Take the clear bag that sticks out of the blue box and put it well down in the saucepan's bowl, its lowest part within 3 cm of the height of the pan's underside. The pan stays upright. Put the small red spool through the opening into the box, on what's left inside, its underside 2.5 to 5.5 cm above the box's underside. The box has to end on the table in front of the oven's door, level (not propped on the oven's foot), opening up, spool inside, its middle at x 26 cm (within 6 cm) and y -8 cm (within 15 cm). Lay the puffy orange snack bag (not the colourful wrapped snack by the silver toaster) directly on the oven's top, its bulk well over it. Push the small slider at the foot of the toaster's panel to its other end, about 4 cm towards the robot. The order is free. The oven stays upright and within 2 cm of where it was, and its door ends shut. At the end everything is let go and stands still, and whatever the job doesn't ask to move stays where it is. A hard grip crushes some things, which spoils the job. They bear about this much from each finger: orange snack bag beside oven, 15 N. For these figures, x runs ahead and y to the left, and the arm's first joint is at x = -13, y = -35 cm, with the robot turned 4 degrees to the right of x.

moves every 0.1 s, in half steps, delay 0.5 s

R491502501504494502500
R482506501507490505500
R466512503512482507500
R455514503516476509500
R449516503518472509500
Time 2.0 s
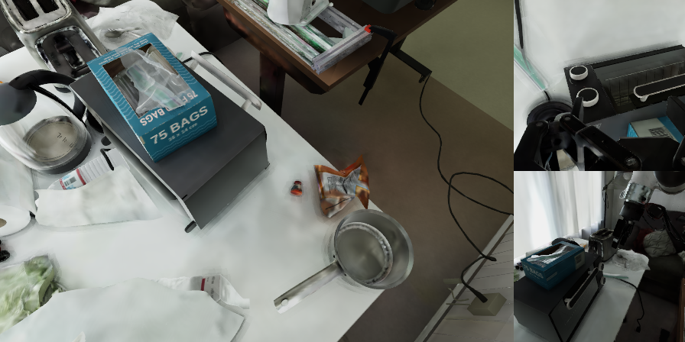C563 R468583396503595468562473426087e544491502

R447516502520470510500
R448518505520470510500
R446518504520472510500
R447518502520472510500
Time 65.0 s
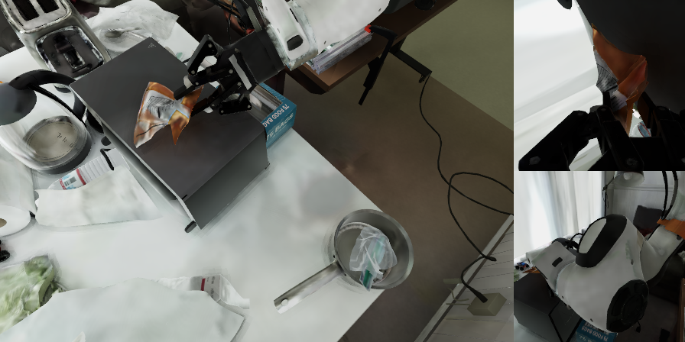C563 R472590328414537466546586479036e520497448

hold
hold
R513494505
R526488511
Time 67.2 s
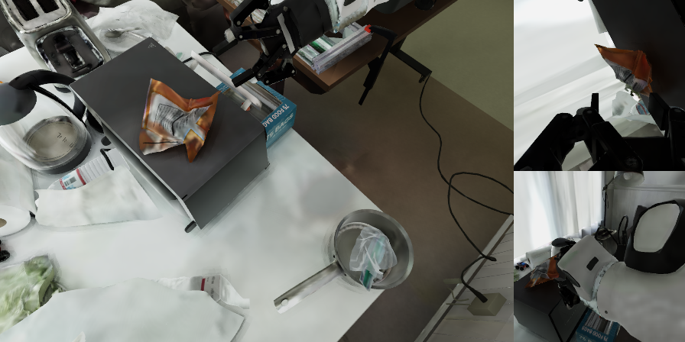C563 R489579337414532460542589481056e528491461

hold
hold
hold
hold
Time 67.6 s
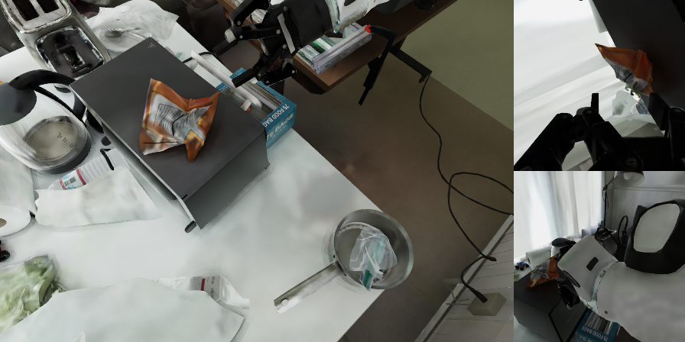C563 R489579337414532459542589481056e528491461

hold
hold
hold
hold
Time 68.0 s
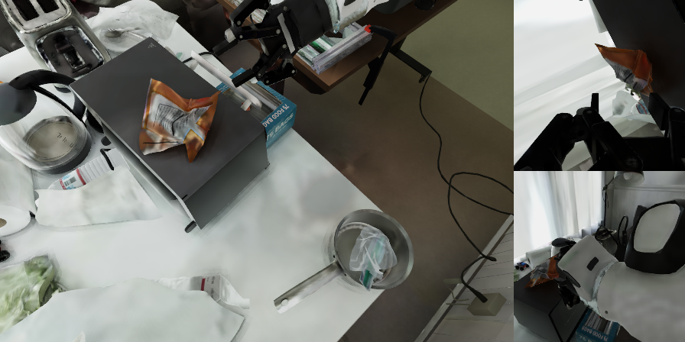C563 R489579337414532459542589481056e528491461

done
